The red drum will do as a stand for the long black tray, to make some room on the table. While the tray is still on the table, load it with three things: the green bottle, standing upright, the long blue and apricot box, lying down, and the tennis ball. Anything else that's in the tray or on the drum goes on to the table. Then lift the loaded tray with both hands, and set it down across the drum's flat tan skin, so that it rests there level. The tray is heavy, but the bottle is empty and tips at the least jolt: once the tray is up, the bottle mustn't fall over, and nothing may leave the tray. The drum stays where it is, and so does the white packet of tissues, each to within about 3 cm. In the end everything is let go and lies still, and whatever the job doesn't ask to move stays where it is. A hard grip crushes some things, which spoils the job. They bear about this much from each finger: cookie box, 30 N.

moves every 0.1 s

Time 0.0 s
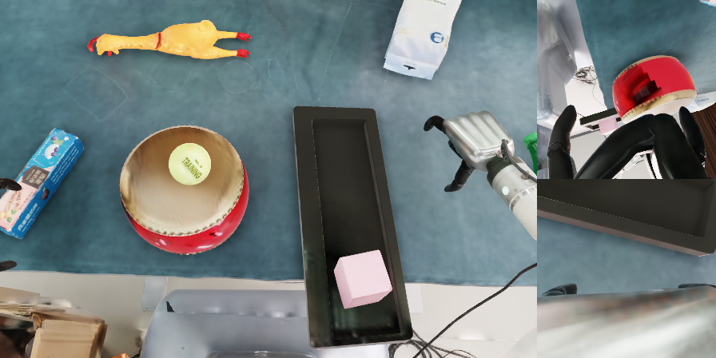C563 R578694361455589506476481595105e612603286 L406677321569569522499470595104e380593256

R497499494
R494498487
R488496476499499502500
R485494470498499502500
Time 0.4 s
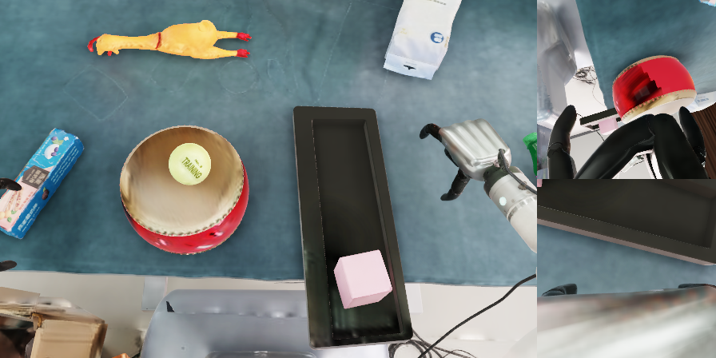C563 R574693355455589505475481595105e614602283 L406677321569569522499470595104e380593256

R487495473
R487495473498499502500
R486495469498499502500
R484495467
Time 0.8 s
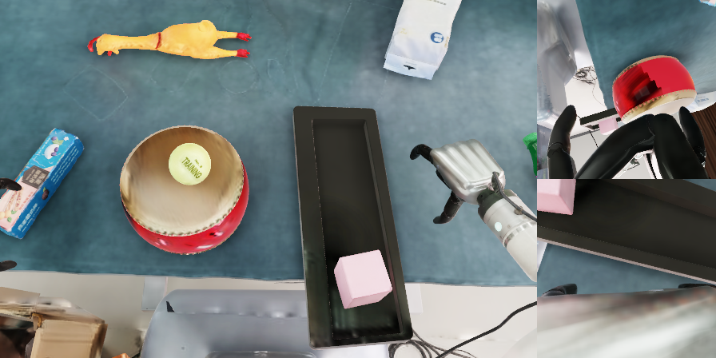C563 R569691345454589503473483595105e616601280 L406677321569569522499470595104e380593256

R483494467498499502500
R484494467498499503500
R484495467498499502500
R483496467498499502500
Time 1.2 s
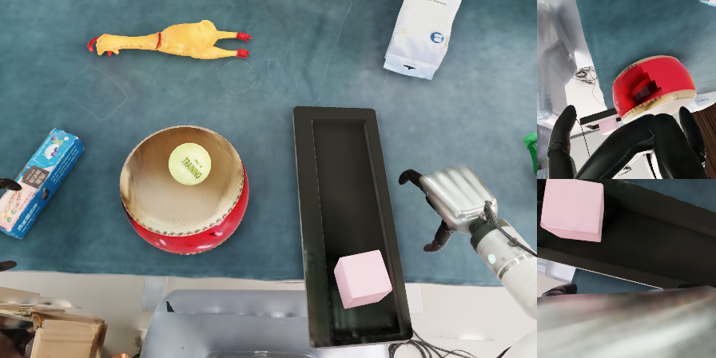C563 R562689331452588500472484595105e618601274 L406677321569569522499470595104e380593256

R482496467498499502500
R483496468498499502500
R489497480
R490499484
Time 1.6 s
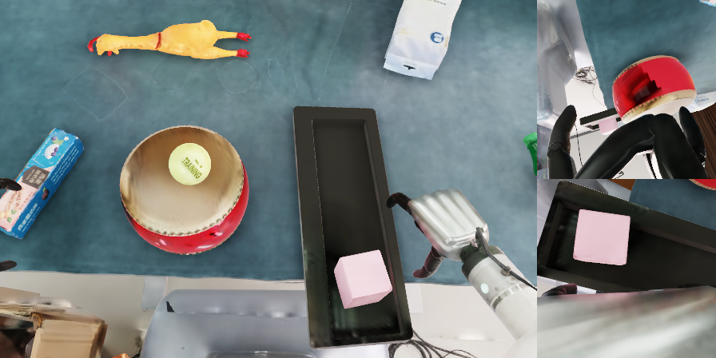C563 R556688321451587498470486594105e619603270 L406677321569569522499470595104e380593256

R490500483500500501500
R488500482499499502500
R491500486
R492500489499500501500
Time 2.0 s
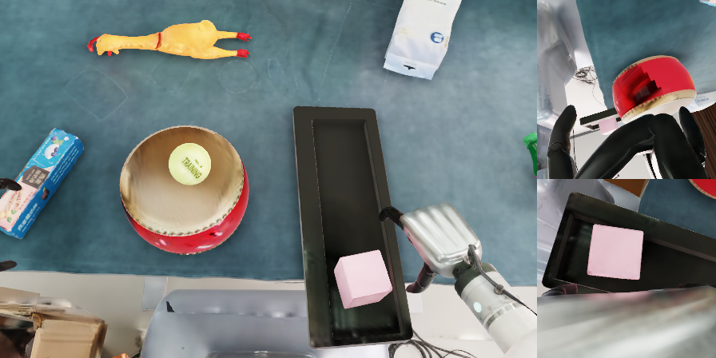C563 R553688315450587497469486594105e619607267 L406677321569569522499470595104e380593256

R494500491
R495500493
R495500493499500501500
R495500493
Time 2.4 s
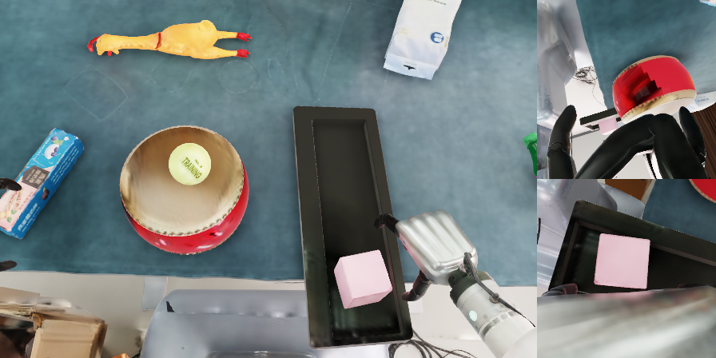C563 R551688312449586496470487594105e619608266 L406677321569569522499470595104e380593256

R495500494
R495501494
R497500496
R499500498
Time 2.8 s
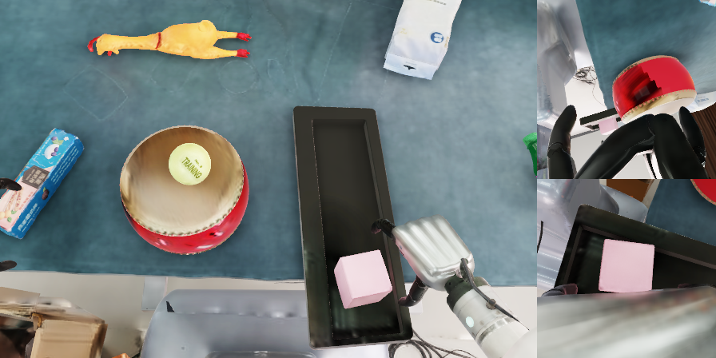C563 R550688310449586496469487594105e619610265 L406677321569569522499470595104e380593256

hold
hold
R497504499
R494509499
R490517499500499501493
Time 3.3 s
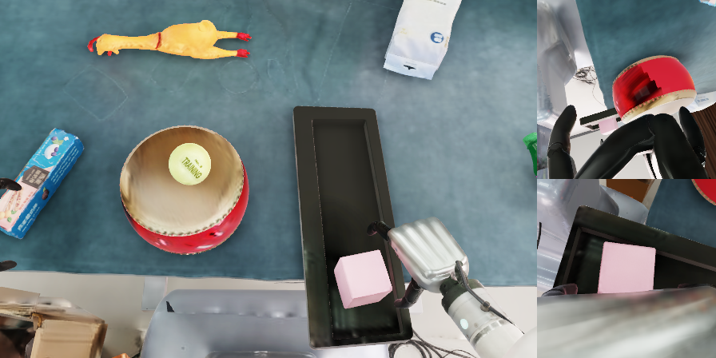C563 R548691310449586496469487594105e618613265 L406677321569569522499470595104e380593256

R488522499500500501493
R487521499500500500488
R489518499500500500492
R493513500
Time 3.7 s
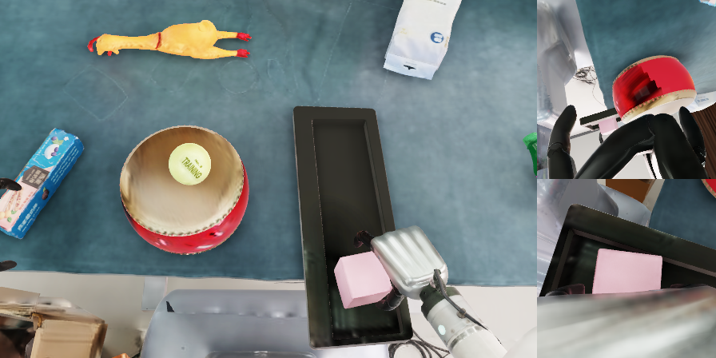C563 R543698310449586496469486594091e614621264 L406677321569569522499470595104e380593256

R495509500
R498504500500500500493
R500502500500500500493
R501501500500500500487
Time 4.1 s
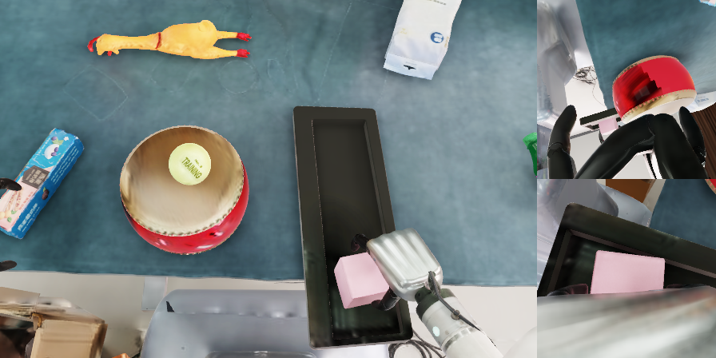C563 R542700310448586495469486594085e613623264 L406677321569569522499470595104e380593256

R500500500500500500487
R500500500500500500487
R500500500500500500487
R500500500500500500487
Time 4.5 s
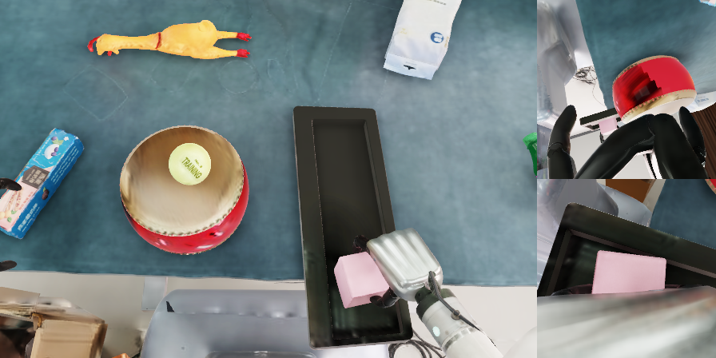C563 R542700310448586496469486594068e613623264 L406677321569569522499470595104e380593256

R500500500500500500487
R500500500500500500493
R500500500500500500493
R500494500500500500493
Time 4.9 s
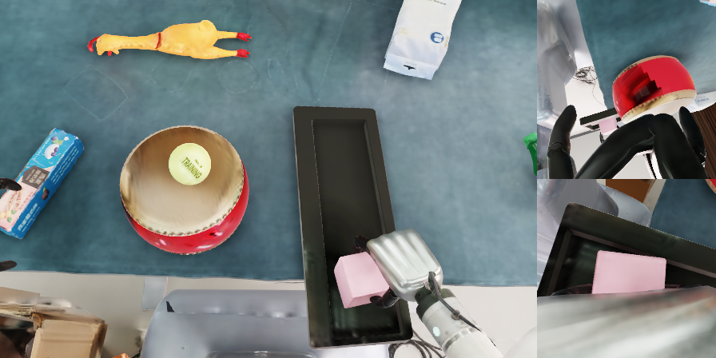C563 R542700309449586495469486594068e614622264 L406677321569569522499470595104e380593256

R500488500
R500479501
R500474501
R500482501
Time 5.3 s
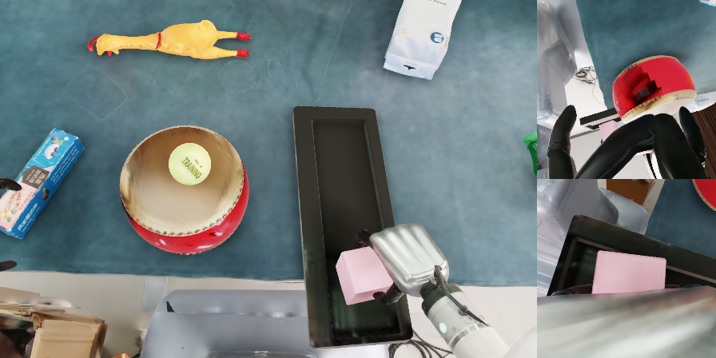C563 R542692309449586495469486594068e616618264 L406677321569569522499470595104e380593256

R500494501
hold
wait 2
R504497507500502500490
R508494513
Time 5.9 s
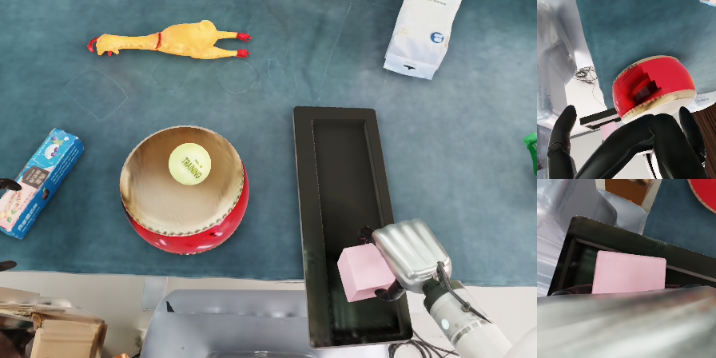C563 R543691311448586496470487594068e616616265 L406677321569569522499470595104e380593256

R514492523500504500490
R517492529500505500490
R517492529500505500490
R517494529500505499490
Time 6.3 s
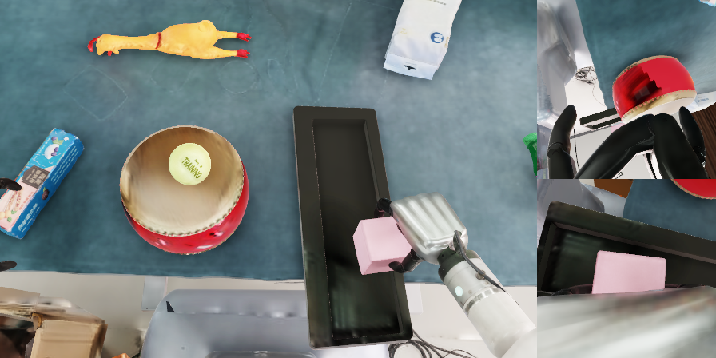C563 R550688322448586499477487596068e617610270 L406677321569569522499470595104e380593256

R517495530501505499490
R518495532501505500490
R514498521500504500490
R514498522500504499490
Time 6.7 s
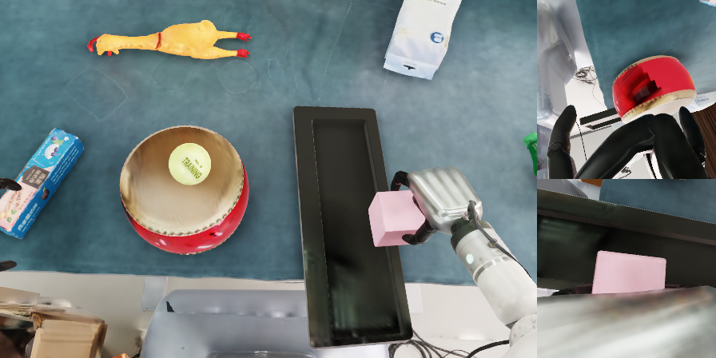C563 R556687332448585503483487598068e617606274 L406677321569569522499470595104e380593256

R516499527500504500490
R520497534501505499490
R514498522501504499490
R513498521501504500490
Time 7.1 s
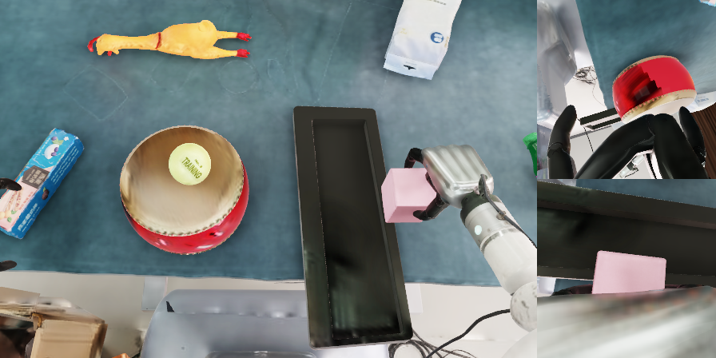C563 R562686341449586506489486598068e616603277 L406677321569569522499470595104e380593256

R517500526500505500490
R521498533500505499490
R513498523500503499490
R513499522501503499490
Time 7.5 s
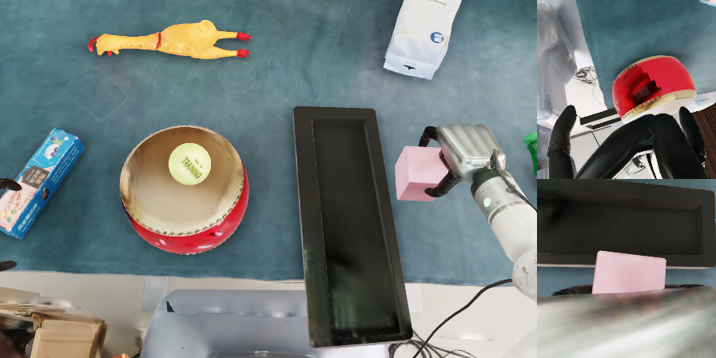C563 R569686352449586509495487599068e615600281 L406677321569569522499470595104e380593256

R516501527500505500490
R520500533500506500490
R512500522500503500490
R513501521500503500490
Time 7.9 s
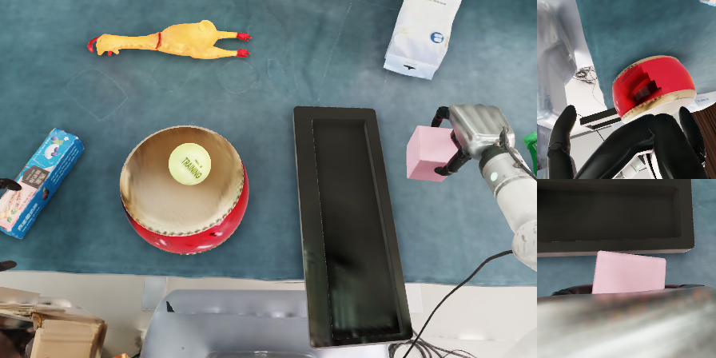C563 R575686362450586512502487599068e613599285 L406677321569569522499470595104e380593256

R516502527500505500490
R520501533501506499490
R511501521500504500490
R512503521500504500490
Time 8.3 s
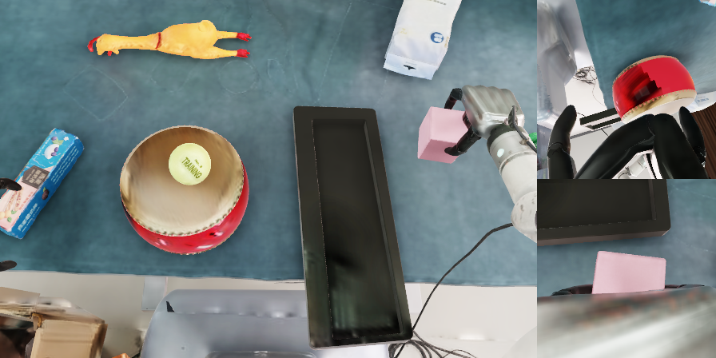C563 R582687372451586516508487599068e611600289 L406677321569569522499470595104e380593256

R515506527500504500490
R519506532501505500490
R512504520500503500490
R511509519500504500490
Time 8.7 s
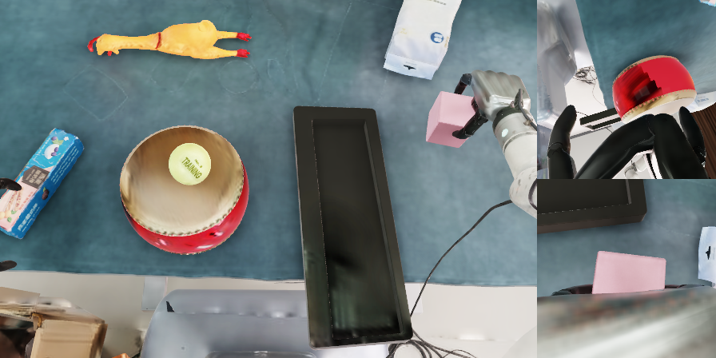C563 R588689382452586519514486598068e608603292 L406677321569569522499470595104e380593256

R513514524500505500490
R512513521500504500490
R508515514500503500490
R506520510500503500490
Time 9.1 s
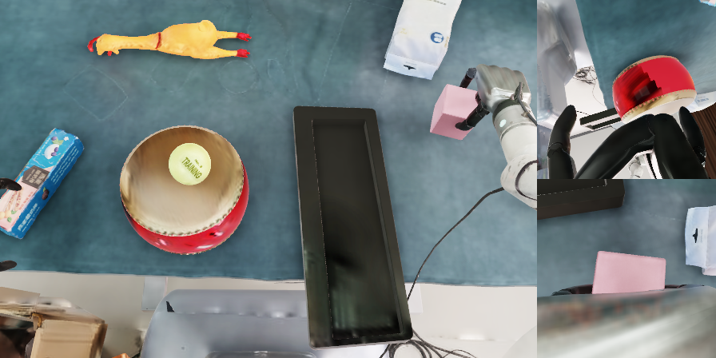C563 R593695389453586522520486597068e604609295 L406677321569569522499470595104e380593256

R501520505
R500516502
R500510501
R501507500
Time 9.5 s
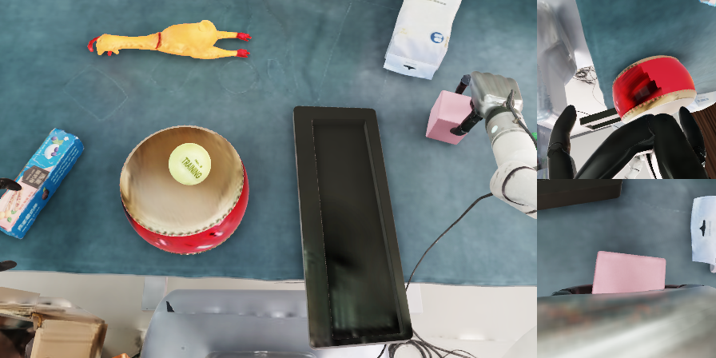C563 R593701390453586522520486597068e601615296 L406677321569569522499470595104e380593256

R501503500500500500530
R501502500500500500530
R501501500500500500518
R500501500500500500505
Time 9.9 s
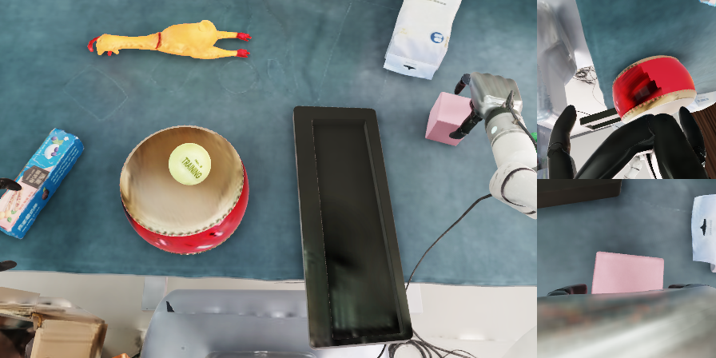C563 R593701390453586522520486597087e601615295 L406677321569569522499470595104e380593256

hold
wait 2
R507489497
R512479494
R517472494
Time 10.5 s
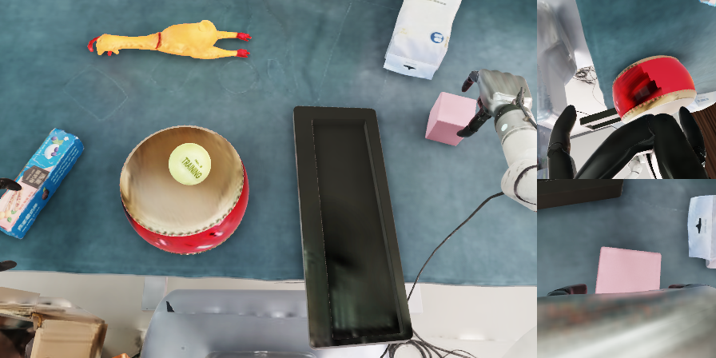C563 R596696388453586522520486597087e604611294 L406677321569569522499470595104e380593256

R515472494
R509483496
R503495498
R498501499
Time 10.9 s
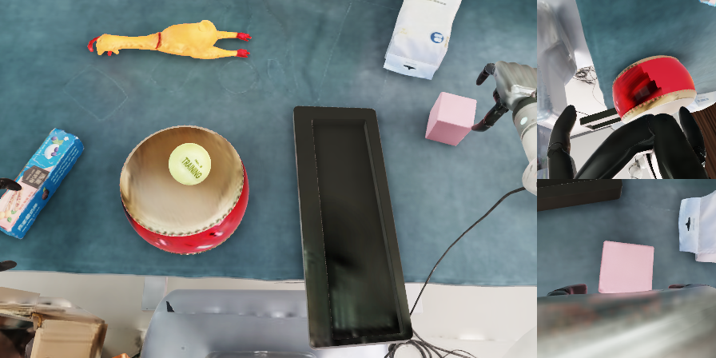C563 R599690387453586522521486597087e607605293 L406677321569569522499470595104e380593256

hold
hold
L506498503499501501500
L511496507499503502500
L521493513498506503500
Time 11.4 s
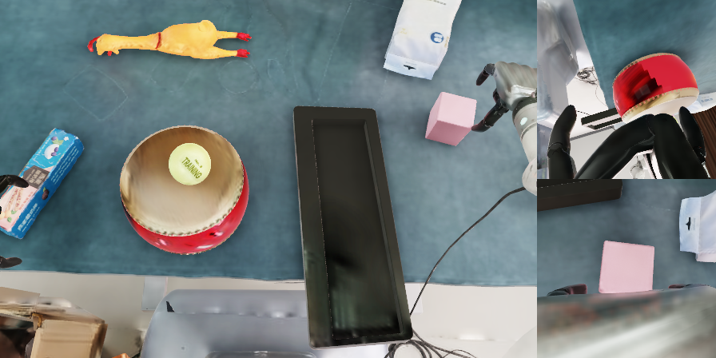C563 R599691387453586522521486597087e607605293 L409676323568571519503471596104e380591257

L527492517497507504500
L523492515497505503500
L522493514497505503500
L526492516496507504500
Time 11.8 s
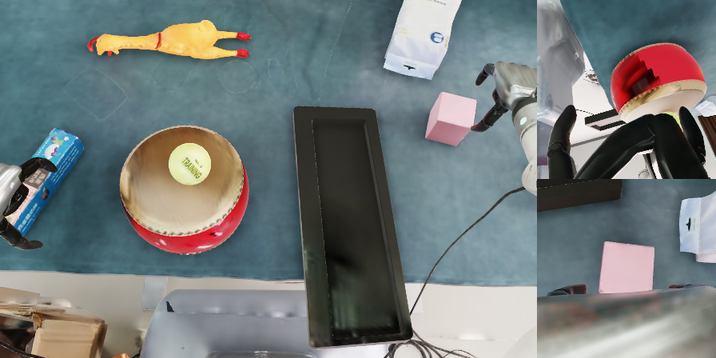C563 R599691387453586522520486597087e607605293 L419673329565575510512476596104e381585264

L530490518497508504500
L529491518497507504500
L530492518496507504500
L530491517496507504500
